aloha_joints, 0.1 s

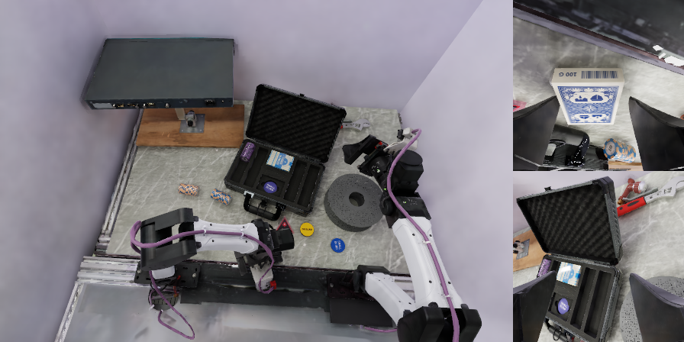R joints 1 60 47 -7 -8 28, 356 -259 260, 93 16 -33, -2 -88 -48, 87. L joints -75 103 59 -48 0 83, 109 39 22, -1 3 -100, -37 93 3, 83. Camera -86 30 956, 46 1 -89, 6 -100 2
[-1.310, 1.791, 1.025, -0.837, -0.005, 1.452, 0.96, 0.011, 1.055, 0.828, -0.119, -0.141, 0.485, 1.00]

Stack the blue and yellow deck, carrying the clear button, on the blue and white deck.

[-1.173, 1.623, 1.045, -1.017, 0.126, 1.354, 0.96, 0.011, 1.055, 0.828, -0.119, -0.141, 0.485, 1.00]
